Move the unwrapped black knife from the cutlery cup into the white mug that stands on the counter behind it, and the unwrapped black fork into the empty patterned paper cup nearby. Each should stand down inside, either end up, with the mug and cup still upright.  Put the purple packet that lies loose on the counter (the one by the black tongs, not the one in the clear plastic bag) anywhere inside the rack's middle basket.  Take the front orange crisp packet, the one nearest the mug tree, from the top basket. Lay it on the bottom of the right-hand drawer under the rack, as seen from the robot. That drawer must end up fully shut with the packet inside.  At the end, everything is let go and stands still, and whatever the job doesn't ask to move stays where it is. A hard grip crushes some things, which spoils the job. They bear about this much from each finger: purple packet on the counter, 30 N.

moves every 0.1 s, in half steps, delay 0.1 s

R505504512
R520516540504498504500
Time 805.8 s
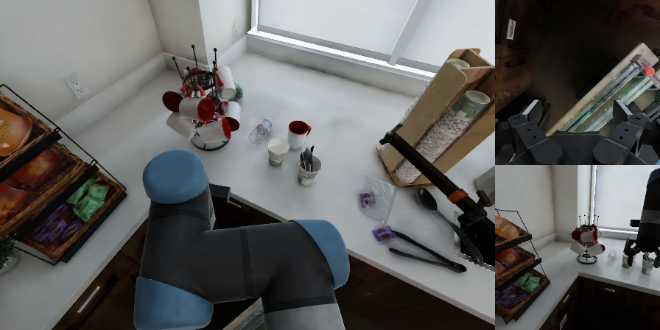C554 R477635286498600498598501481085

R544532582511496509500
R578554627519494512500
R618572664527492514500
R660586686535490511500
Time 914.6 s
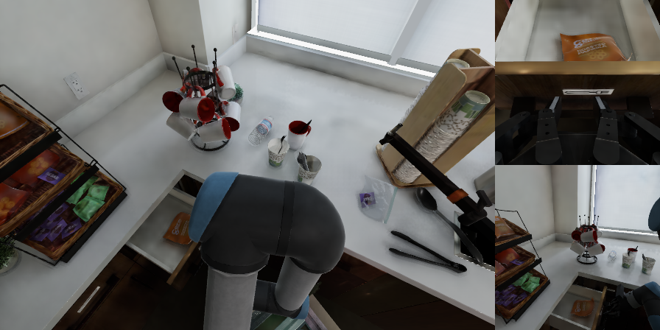C554 R462724317441574531548500588040

hold
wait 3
R490498505
R479498510
R469498517
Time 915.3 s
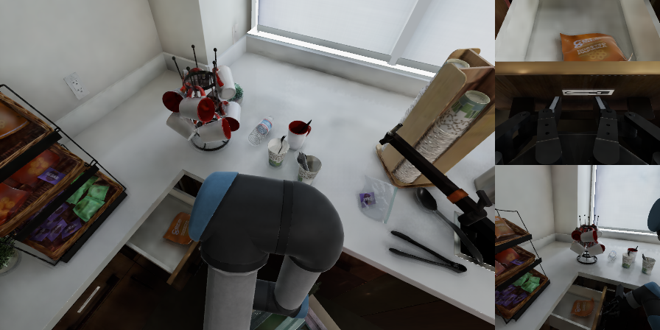C554 R461724317441574531547500588040

R464498519
R460500522
R458500522
R456500524
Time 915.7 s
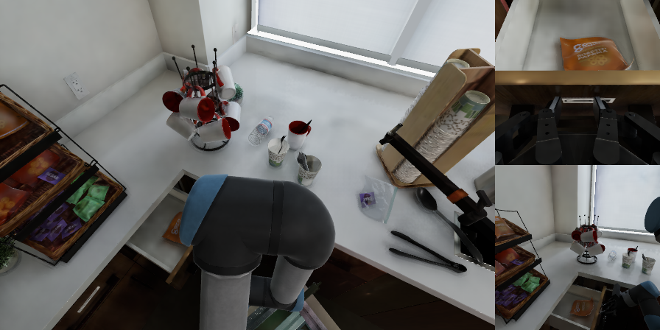C554 R457724320441574531548500588040

R466500519
R466500519
R466500519
R462500520
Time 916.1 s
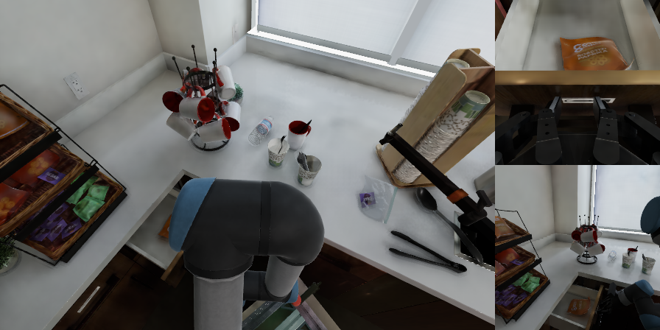C554 R452724322441574531548500588040

R460500522
R458500524
R456500524
R456500524
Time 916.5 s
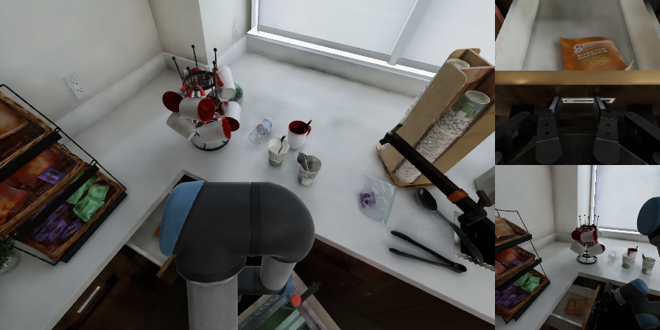C554 R448724325441574532548500588040

R466500519
R466500519
R466500519
R462502520
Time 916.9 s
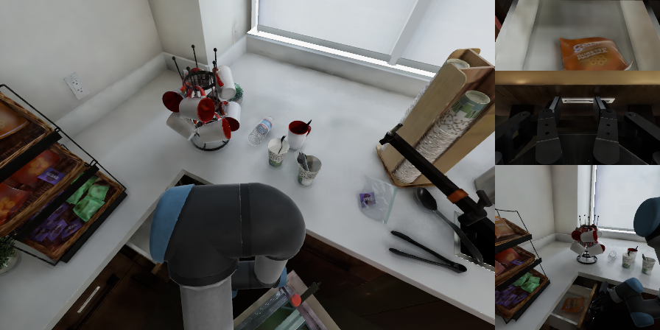C554 R443724327441574532548500588040

R460502522
R458502522
R456502522
R456502524
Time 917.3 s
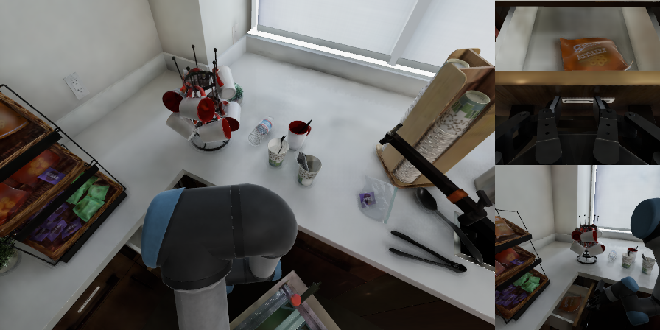C554 R438724330441574532547500588040

R465502517
R465502517
R466502519
R462502520
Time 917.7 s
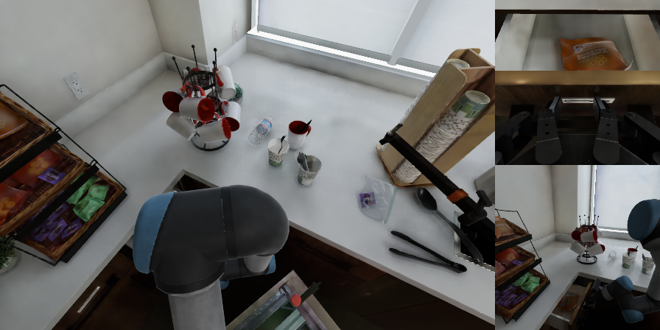C554 R434724332441574532548500588040

R460502522
R458502522
R456502522
R456502522
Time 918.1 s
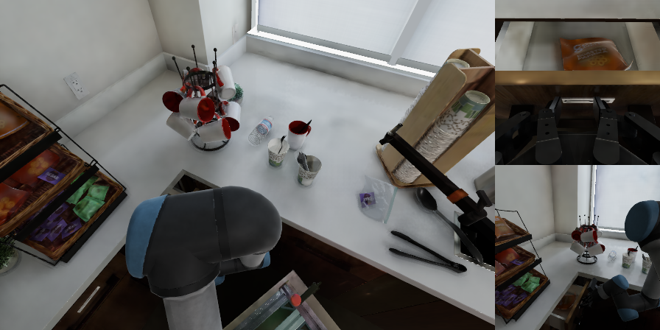C554 R429724335441574532548500588040

R465502517
R465502517
R465502517
R462502520
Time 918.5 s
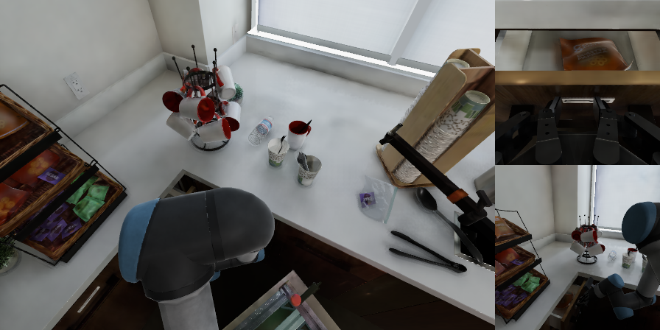C554 R424724337441574532548500588040

R460502522
R458502522
R458502522
R458502522
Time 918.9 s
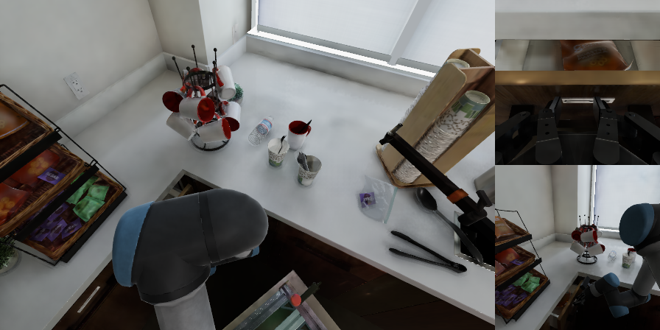C554 R419724340441574532548500588040

R465502517
R467502517
R471502515
R471502515
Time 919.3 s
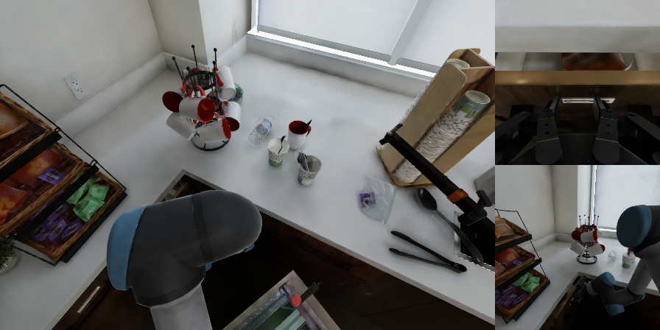C554 R415724342441574532548500588040

R473502513
R475502512
R477502512
R479502510
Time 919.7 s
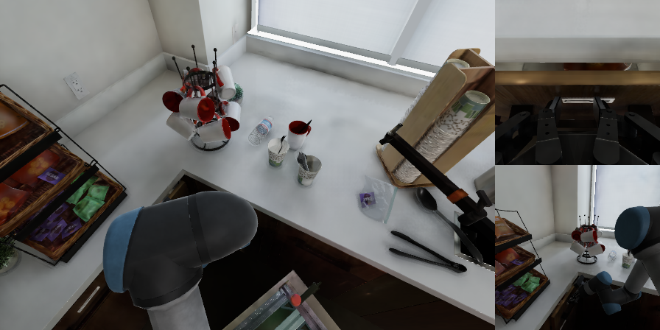C554 R412724344441574532548500588040

R481502510
R483502508
R485502507
R486502505
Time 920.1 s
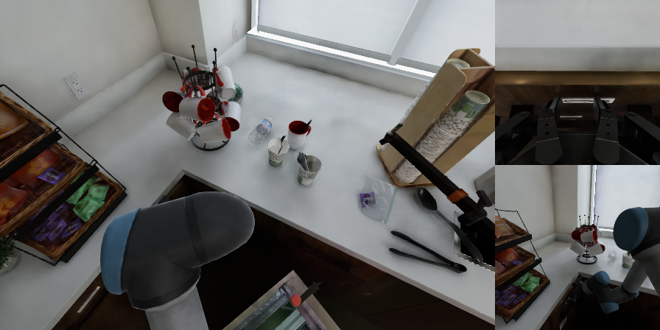C554 R410724345441574532548500588040

R488502505
R490502505
R490502505
R490502505
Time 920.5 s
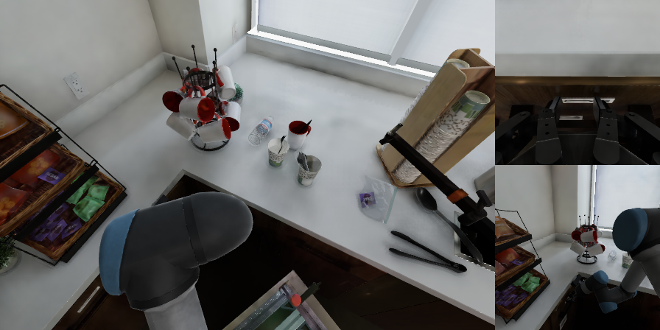C554 R409724346441574532548500588040

R490502503
R492502503
R492502503
R492502503
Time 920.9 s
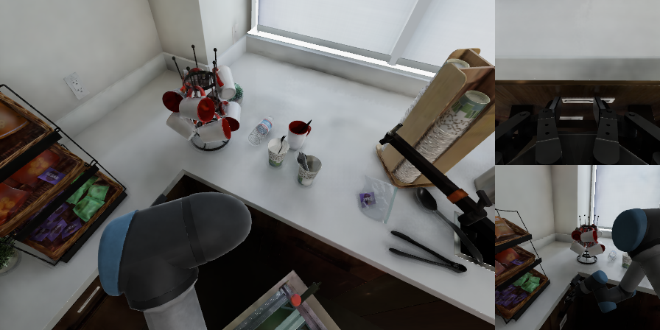C554 R408724346441574532548500588040

R492502503
R492502503
R492502503
R492502503
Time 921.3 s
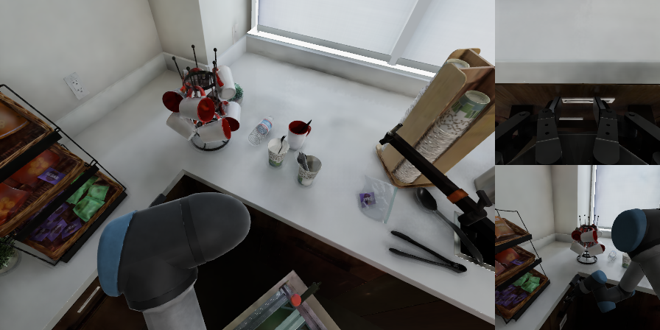C554 R407724347441574532548500588040

R490500505
R490500505
R490500505
R500500500
hold
